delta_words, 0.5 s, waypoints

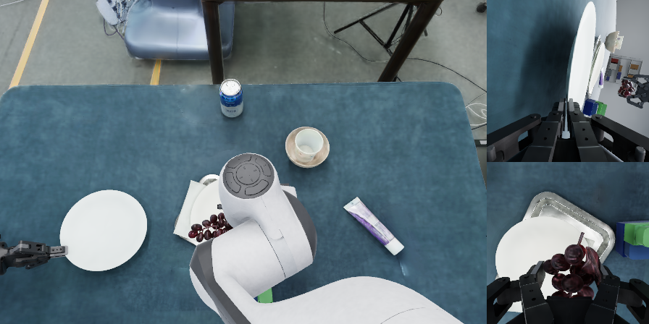R 4 743 155, 0 100 0, 2 0 -100, 57. L -448 821 110, 90 39 18, 34 -91 23, 3. Camera 882, -1 92 38, 100 1 0

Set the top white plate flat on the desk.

R right 0 tipaway 0 close 40 L left 11 down 29 near 6 tipnear 3 tipleft 5 open 17
